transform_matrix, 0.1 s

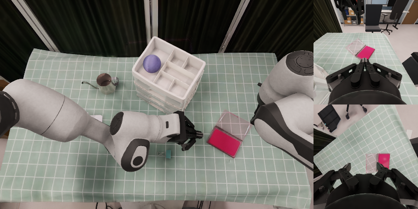R 439 -426 162, 3 -15 -99, -85 52 -11, 85. L 365 -217 95, 4 -83 -56, -100 -4 -1, 1. Camera 175 -64 878, 37 0 -93, 1 -100 0
right matrix: -0.527 -0.850 0.032 0.439 -0.842 0.516 -0.154 -0.426 0.114 -0.108 -0.988 0.162; gripper: 0.085
left matrix: 0.015 -0.999 0.037 0.365 -0.563 -0.039 -0.825 -0.217 0.826 -0.008 -0.564 0.095; gripper: 0.001

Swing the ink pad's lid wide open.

right matrix: -0.525 -0.851 0.019 0.433 -0.845 0.519 -0.133 -0.422 0.104 -0.086 -0.991 0.161
left matrix: 0.020 -1.000 0.019 0.353 -0.577 -0.027 -0.816 -0.211 0.816 0.005 -0.578 0.104; gripper: 0.000
